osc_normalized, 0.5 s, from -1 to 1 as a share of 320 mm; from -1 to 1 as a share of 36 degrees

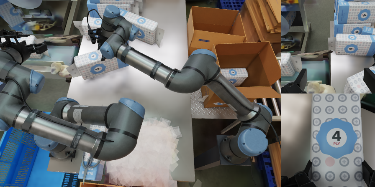R 512 295 489, -15 35 -93, 92 40 0, 74. L 375 526 748, 85 -1 -52, -2 -100 -1, 88. Camera -201 27 1415, 44 2 -90, 3 -100 -1

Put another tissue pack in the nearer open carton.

[0.242, -0.330, 0.146, -0.026, -0.019, -0.061, 0.23, 0.000, 0.000, 0.000, 0.000, 0.000, 0.000, -1.00]
